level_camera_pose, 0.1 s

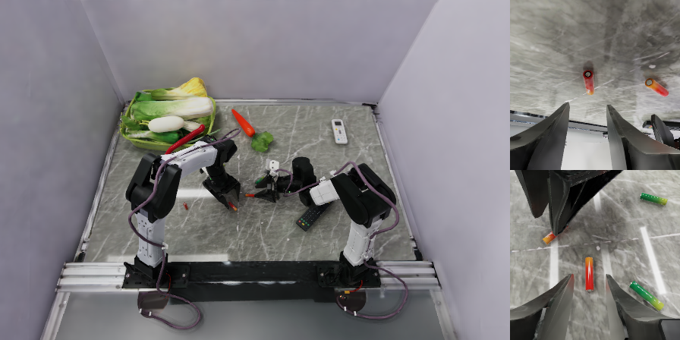R 30 903 470, -96 26 9, 9 -1 100, 36. L -65 913 431, 15 97 -18, 75 0 66, 41. Camera 953, 2 85 52, 100 -2 0
R508726368404526509509499600036 L484728358515597482575500566041

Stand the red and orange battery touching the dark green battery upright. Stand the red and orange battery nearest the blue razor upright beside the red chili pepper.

R508726367404526508509500600037 L484728358515597482575500566040
